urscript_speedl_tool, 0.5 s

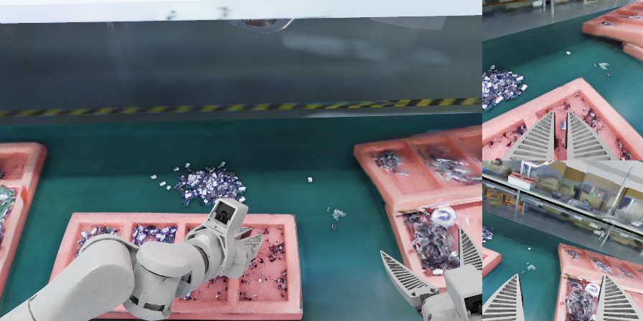R 295 632 358, -2 37 93, 94 -31 15, 119. L 14 749 452, 39 70 60, 84 0 -54, 17. Camera 796, -1 75 66, 100 1 0

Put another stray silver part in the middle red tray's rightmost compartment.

speedl(in_tool([0.000, 0.000, 0.000, 0.00, 0.00, 0.00]), a=5) # right
rq_move(3) # right
speedl(in_tool([0.055, -0.110, -0.036, 0.08, -0.04, -0.07]), a=5) # left
rq_move(217) # left
